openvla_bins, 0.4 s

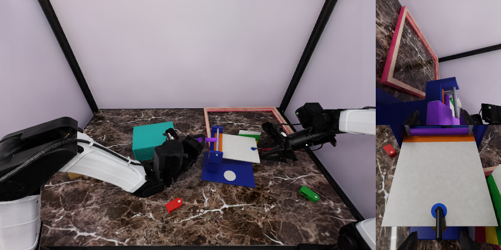R 264 93 574, -78 38 50, 18 -63 76, 45. L 45 58 586, 55 -45 70, 27 -70 -66, 42. Camera 581, -1 -76 -65

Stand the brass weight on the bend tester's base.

128 129 128 127 128 129 114 128 128 128 128 128 128 118
